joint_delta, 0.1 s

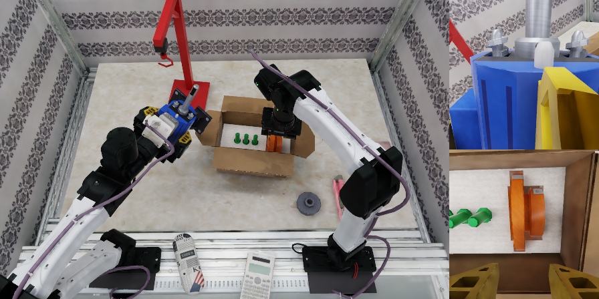R joints 31 101 101 -81 5 41, 306 -134 198, 17 -1 -98, -17 -99 -1, 37. L joints -24 47 40 -7 3 20, 284 150 286, 84 -48 -24, -54 -78 -32, 86. Camera -169 3 956, 49 2 -87, 0 -100 -2

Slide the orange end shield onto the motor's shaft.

R498515497523503485499 L496491473546492360460
